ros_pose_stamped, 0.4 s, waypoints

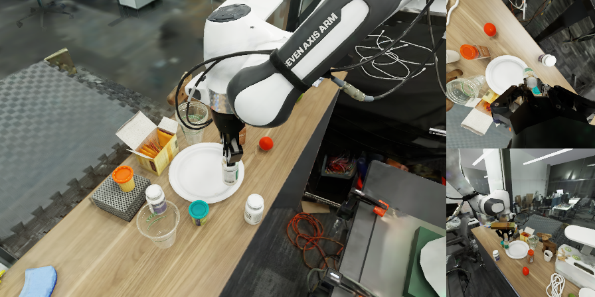R 522 29 166, -3 1 -100, -70 71 3, 27. Camera 295 430 723, 34 -56 -75, -86 -52 0
pose: {position: {x: 0.5221, y: 0.0291, z: 0.1663}, orientation: {x: 0.381, y: -0.925, z: -0.012, w: 0.010}}
gripper: {position: 0.0272}

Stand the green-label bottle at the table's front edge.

pose: {position: {x: 0.4471, y: -0.0468, z: 0.1492}, orientation: {x: 0.178, y: -0.984, z: 0.000, w: 0.001}}
gripper: {position: 0.0001}
